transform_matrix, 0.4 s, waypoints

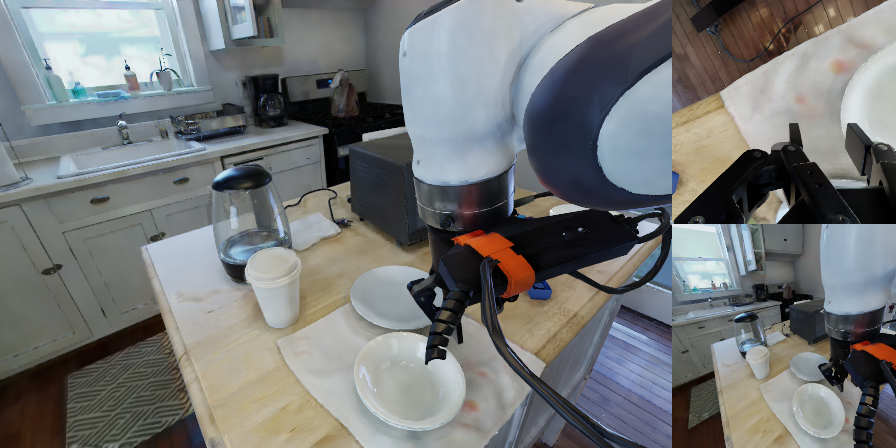R 427 174 97, -9 -17 -98, 47 86 -20, 39. Camera 289 477 404, 71 -53 -46, -63 -78 -6
matrix: -0.880 0.467 -0.089 0.427 0.475 0.863 -0.174 0.174 -0.004 -0.195 -0.981 0.097; gripper: 0.039

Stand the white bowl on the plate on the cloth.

matrix: -0.869 0.478 -0.128 0.444 0.494 0.839 -0.226 0.199 -0.001 -0.260 -0.966 0.084
